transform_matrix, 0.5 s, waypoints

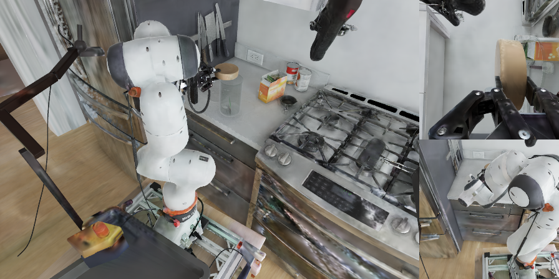R 528 181 248, 88 -48 0, -1 -2 -100, 32. Camera -374 -389 845, 60 41 -69, 56 -83 0
matrix: -0.478 -0.014 0.878 0.528 -0.878 -0.019 -0.478 0.181 0.023 -1.000 -0.003 0.248; gripper: 0.032

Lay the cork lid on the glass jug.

matrix: -0.478 -0.005 0.878 0.526 -0.878 -0.003 -0.478 0.180 0.005 -1.000 -0.002 0.225; gripper: 0.000
